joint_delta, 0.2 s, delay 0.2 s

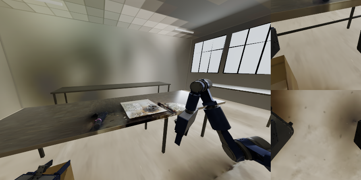R joints -21 78 72 -89 40 142 -10, 512 -263 175, 13 4 -99, 65 -75 6, 86. L joints -70 -11 166 -153 78 83 -104, 452 399 65, 94 0 -33, -1 -100 -2, 86. Torso joints 478. Base. Head 0 13. Camera 99 -2 549, 97 0 -23, 0 -100 0

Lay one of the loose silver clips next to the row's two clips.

R523496451544558498531500 L502512501503498495479500 T537 B500500500
